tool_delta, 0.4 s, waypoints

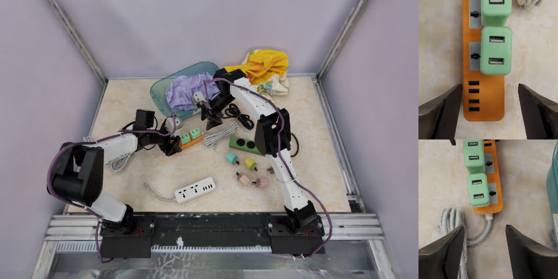R -42 758 510, -72 62 -31, -40 0 92, 51. L -166 808 441, 67 65 35, 50 -5 -87, 65. Camera 857, -3 87 49, 100 3 0

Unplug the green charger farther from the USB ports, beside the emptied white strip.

R512493501505505498501 L524493495497532507501
